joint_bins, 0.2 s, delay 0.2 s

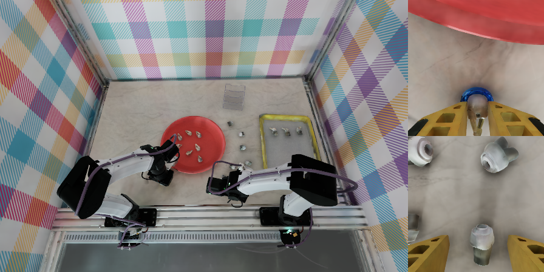R joints 75 89 40 -44 24 104, 118 -123 20, 37 -16 -92, -46 -89 -3, 51. L joints -38 80 36 -45 0 -13, 154 188 21, 0 0 -100, -42 -91 0, 17. Camera -168 -3 946, 50 2 -86, -1 -100 -2

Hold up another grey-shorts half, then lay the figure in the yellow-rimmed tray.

129 128 128 128 128 128 142 128 128 128 128 128 128 0
